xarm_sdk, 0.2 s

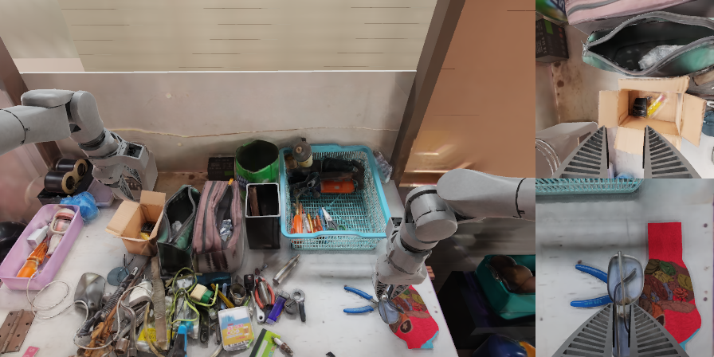R 415 -305 81, 6 0 -100, -5 -100 0, 19. L 674 361 201, 28 -4 -96, -95 13 -28, 47. Camera -16 -8 883, 73 -1 -68, -1 -100 0
right.set_servo_cartesian([415.1, -304.5, 80.8, -180.0, -3.6, -2.8])
right.set_gripper_position(133)
left.set_servo_cartesian([673.9, 361.2, 201.0, -163.8, 0.1, -97.7])
left.set_gripper_position(333)

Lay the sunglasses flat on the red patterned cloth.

right.set_servo_cartesian([414.1, -319.6, 80.9, -179.9, -3.8, -2.8])
right.set_gripper_position(86)
left.set_servo_cartesian([673.7, 361.2, 200.9, -163.9, 0.1, -97.8])
left.set_gripper_position(337)
